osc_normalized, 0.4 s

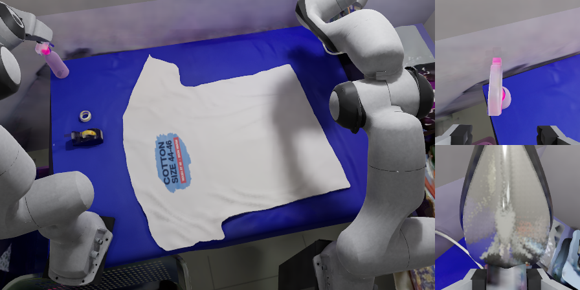R 827 -348 282, 35 -51 -79, -56 -79 26, 29. L 557 663 246, 34 -6 -94, -4 -100 4, 54. Camera -179 -12 1154, 43 3 -90, 11 -99 2

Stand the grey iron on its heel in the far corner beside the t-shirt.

[0.071, 0.268, -0.241, -0.033, -0.182, -0.045, 1.00, 0.000, 0.000, 0.000, 0.000, 0.000, 0.000, -0.38]
